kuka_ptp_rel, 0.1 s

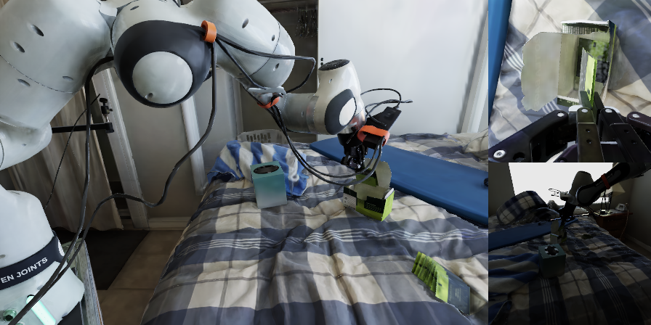R joints -40 56 37 -80 -40 152 -87, 821 -157 262, 46 2 -89, -89 -8 -46, 6. Camera 125 -553 576, 53 77 -35, 81 -59 -8

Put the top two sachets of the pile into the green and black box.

PTP_REL {A1 0.28, A2 1.97, A3 0.32, A4 1.88, A5 0.27, A6 -0.36, A7 -1.48}
GRIP(0.1)
